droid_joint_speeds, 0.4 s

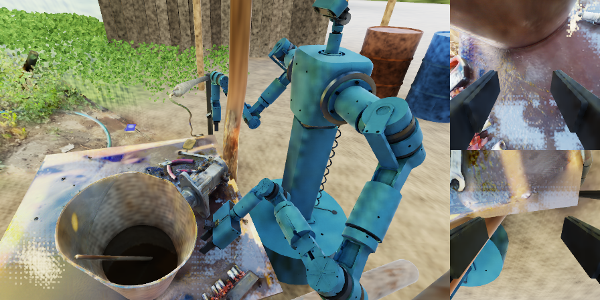R joints 129 -87 73 105 19 -139 -154, 384 -422 132, 1 -1 -100, 1 -100 1, 72. L joints 39 54 3 -117 -7 86 -81, 488 343 95, 67 9 -73, -7 -98 -19, 51. Camera 476 858 835, -9 -82 -56, -99 11 0

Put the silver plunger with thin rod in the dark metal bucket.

[0.00, 0.00, 0.00, 0.00, 0.00, 0.00, 0.00, 0.00, -0.37, 0.53, -0.08, 0.07, -0.98, 0.58, 0.67, 0.30]
